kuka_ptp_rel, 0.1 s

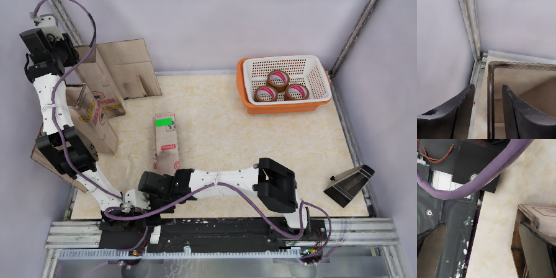R joints 84 115 90 -33 -11 -18, 26 175 88, -17 54 -82, 96 27 -2, 86. L joints 27 107 114 -27 14 4, 509 518 334, 92 19 -35, 20 -98 1, 32. Camera -176 -26 961, 49 5 -87, 5 -100 -3

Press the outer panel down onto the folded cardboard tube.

R: PTP_REL {A1 0.02, A2 0.08, A3 0.11, A4 -0.06, A5 0.01, A6 0.01}
R: GRIP(86.5)
L: GRIP(31.5)
